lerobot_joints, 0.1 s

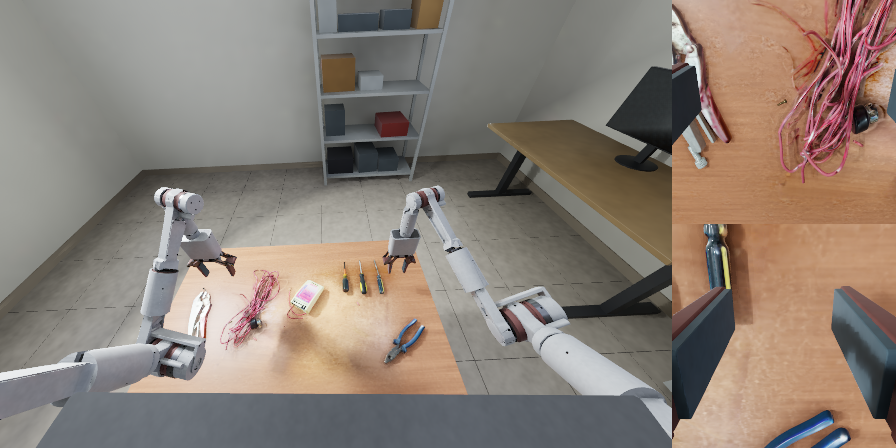R joints 143 -88 -113 -64 21 114 19, 595 -194 107, 0 -1 -100, 4 -100 1, 45. L joints -113 -86 103 -112 -12 133 -20, 527 400 188, 1 0 -100, 1 -100 0, 78. Torso joints 601. Base. Camera 114 0 816, 71 3 -70, 1 -100 -3
{"right_j1.pos": 143.3, "right_j2.pos": -88.0, "right_j3.pos": -112.9, "right_j4.pos": -64.2, "right_j5.pos": 20.7, "right_j6.pos": 113.8, "right_j7.pos": 18.8, "right_grip.pos": 58, "left_j1.pos": -113.3, "left_j2.pos": -86.2, "left_j3.pos": 103.0, "left_j4.pos": -112.4, "left_j5.pos": -11.8, "left_j6.pos": 133.5, "left_j7.pos": -19.6, "left_grip.pos": 100, "t1.pos": 601.0, "forward.pos": 0.0, "left.pos": 0.0, "turn_left.pos": 0.0}

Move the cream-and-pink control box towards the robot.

{"right_j1.pos": 143.9, "right_j2.pos": -85.7, "right_j3.pos": -111.5, "right_j4.pos": -67.6, "right_j5.pos": 21.7, "right_j6.pos": 117.0, "right_j7.pos": 18.0, "right_grip.pos": 59, "left_j1.pos": -113.3, "left_j2.pos": -86.2, "left_j3.pos": 103.0, "left_j4.pos": -112.4, "left_j5.pos": -11.8, "left_j6.pos": 133.5, "left_j7.pos": -19.6, "left_grip.pos": 100, "t1.pos": 601.0, "forward.pos": 0.0, "left.pos": 0.0, "turn_left.pos": 0.0}
